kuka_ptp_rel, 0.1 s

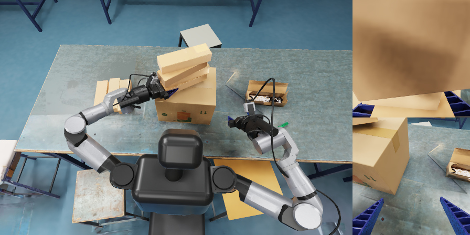R joints 75 -79 -107 -139 -112 49 -74, 338 -323 263, 77 20 -61, 25 -97 -1, 103. L joints 76 138 85 -106 49 -17 35, 500 21 302, 48 -87 -7, -88 -48 2, 74. Camera -138 -25 1143, 46 3 -89, 4 -100 -1

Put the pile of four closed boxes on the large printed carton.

L: PTP_REL {A1 0.67, A2 1.06, A3 0.84, A4 0.64, A5 0.62, A6 0.58, A7 0.88}
L: GRIP(33.2)
